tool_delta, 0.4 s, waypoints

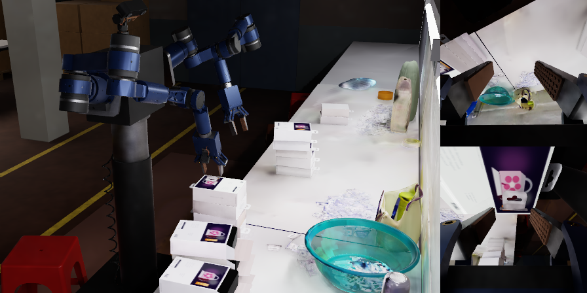R -25 715 1701, 14 91 39, -94 0 34, 55. L 79 643 1937, 29 93 -24, 64 0 77, 61. Camera 946, 0 34 94, 100 0 0

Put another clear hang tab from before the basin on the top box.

R495495488500501500501 L500500500500500500498
